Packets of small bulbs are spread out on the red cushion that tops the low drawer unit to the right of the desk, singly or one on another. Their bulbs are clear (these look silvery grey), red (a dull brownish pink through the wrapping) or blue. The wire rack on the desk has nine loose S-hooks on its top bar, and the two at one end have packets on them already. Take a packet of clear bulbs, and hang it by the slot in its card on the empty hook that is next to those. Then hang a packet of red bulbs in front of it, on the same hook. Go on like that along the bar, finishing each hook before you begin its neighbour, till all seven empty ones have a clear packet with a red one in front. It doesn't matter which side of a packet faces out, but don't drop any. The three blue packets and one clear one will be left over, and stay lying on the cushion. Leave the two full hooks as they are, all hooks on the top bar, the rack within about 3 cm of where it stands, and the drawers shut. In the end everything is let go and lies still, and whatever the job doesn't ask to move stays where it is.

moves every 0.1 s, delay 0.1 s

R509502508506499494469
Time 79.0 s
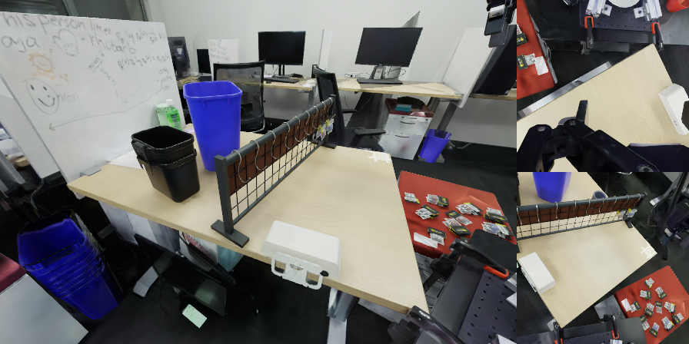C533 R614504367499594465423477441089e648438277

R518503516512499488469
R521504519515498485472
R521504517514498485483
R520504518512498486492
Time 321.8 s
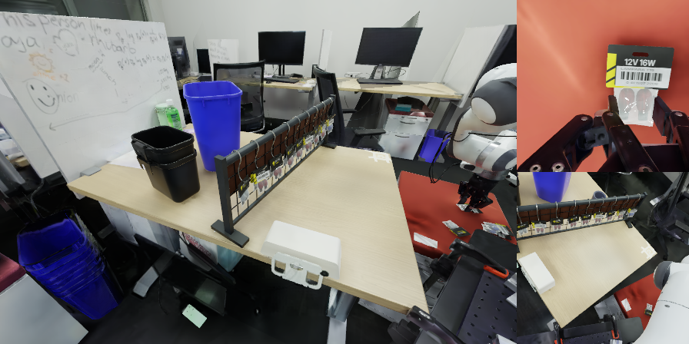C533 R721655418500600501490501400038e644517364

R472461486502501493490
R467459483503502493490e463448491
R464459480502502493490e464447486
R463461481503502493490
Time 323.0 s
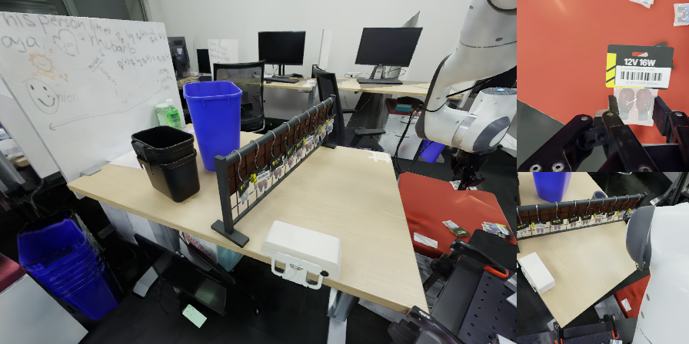C533 R678612400530595513486518403037e602472340

R465474482503502494490
R473479485502502495490
R489489492
R498496497
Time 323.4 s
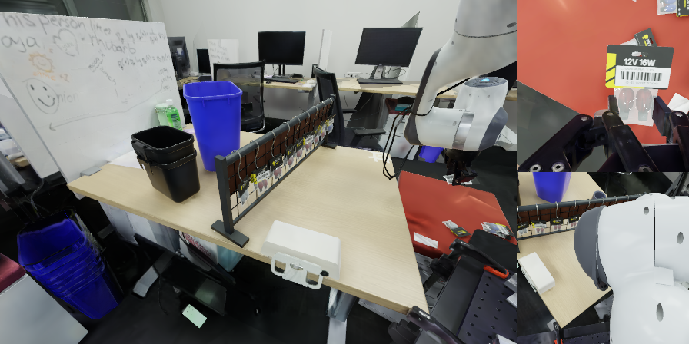C533 R665603395537592516485523404037e588467324

R504501500
R504501501
hold
R498501499
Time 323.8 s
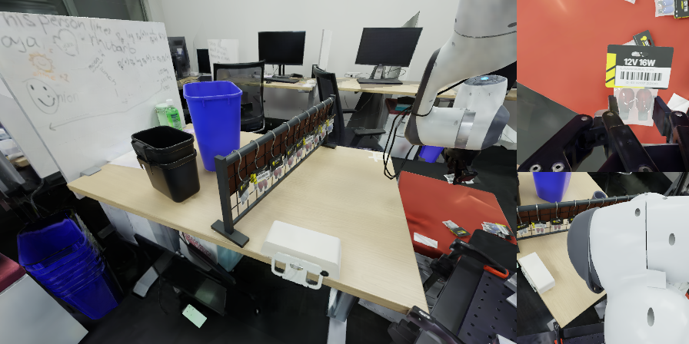C533 R665602394538591515485522404037e587468322

hold
hold
hold
Re501499500
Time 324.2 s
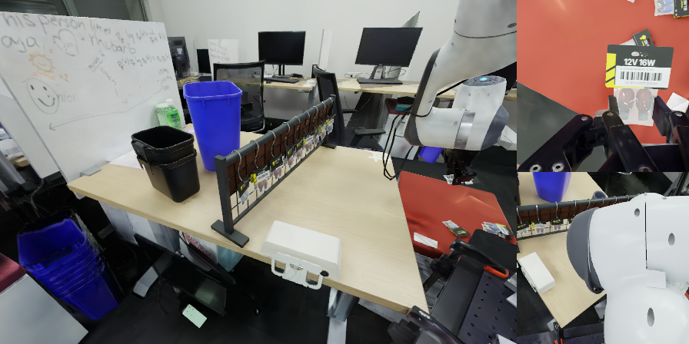C533 R665602394538591515485522404037e586468322

R497499501501501501490e501498499
R494499503503503502490e500498497
R489498505504505503490e499498495
R486498506505507503490e497498494
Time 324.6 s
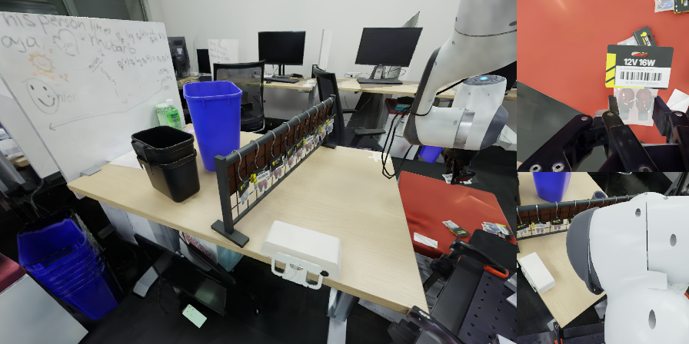C533 R663601395537591516481525405037e586467322

R483497507506508504490e497498492
R480497507507510505490e497497491
R478496508509511506490e497497491
R475496508509512507490e496497490
